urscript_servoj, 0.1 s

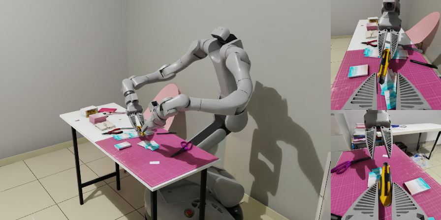R joints -36 -39 -40 -80 17 -11 71, 513 -14 86, -1 82 -57, 100 0 -1, 35. L joints 45 55 29 -100 -22 25 -68, 497 96 117, 9 -75 -65, -99 -13 1, 51. Camera 982 1679 841, -33 -88 -34, -94 35 0
servoj([-0.6330, -0.6875, -0.6964, -1.3962, 0.2939, -0.1963, 1.2465]) # right
rq_move(181) # right
servoj([0.7923, 0.9666, 0.5069, -1.7417, -0.3846, 0.4373, -1.1904]) # left
rq_move(146) # left

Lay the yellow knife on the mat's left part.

servoj([-0.5752, -0.6797, -0.7737, -1.3504, 0.3233, -0.1533, 1.2444]) # right
rq_move(255) # right
servoj([0.7337, 0.9529, 0.5499, -1.6974, -0.3682, 0.4102, -1.2184]) # left
rq_move(144) # left
